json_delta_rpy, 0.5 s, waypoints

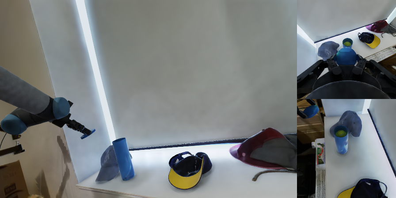R 422 258 296, 64 -23 -73, -33 -94 0, 71. Camera 13 -459 364, 81 59 2, 58 -78 -26

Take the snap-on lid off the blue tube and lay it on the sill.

{"arm": {"position": {"x": 47.9, "y": -14.2, "z": -210.0}, "rotation": {"roll": 4.0, "pitch": 12.9, "yaw": -0.1}, "grip": 0.36}}
